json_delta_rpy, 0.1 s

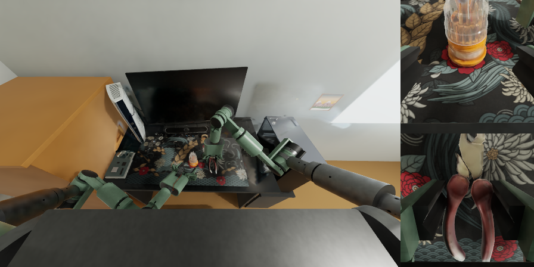R 476 -65 46, 1 0 -100, 0 -100 0, 39. L 429 72 62, 78 -36 -51, -42 -91 0, 73. Base. Head 0 49. Camera 106 -1 740, 64 1 -76, 0 -100 -1

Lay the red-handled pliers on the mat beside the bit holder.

{"right": {"position": {"x": 0.8, "y": 0.8, "z": -8.1}, "grip": 0.37}, "left": {"grip": 1.00}, "base": {"forward": 0.0, "left": 0.0, "turn_left": 0.1}}
